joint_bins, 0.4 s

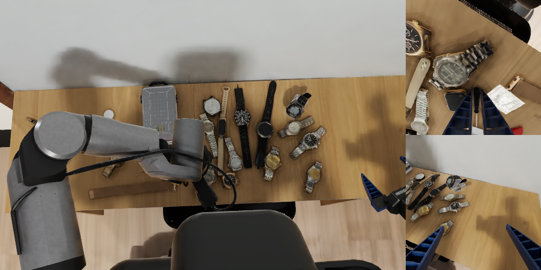R joints 34 -28 -55 -123 84 -72 39, 242 -424 160, 76 28 -59, 35 -94 0, 101. L joints -95 35 -102 -107 -99 -59 -36, 287 38 15, 0 0 -100, -50 87 0, 11. Camera 132 8 1050, 23 -1 -97, -5 -100 0

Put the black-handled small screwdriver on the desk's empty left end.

128 128 128 128 128 128 128 255 122 136 138 119 137 118 130 2
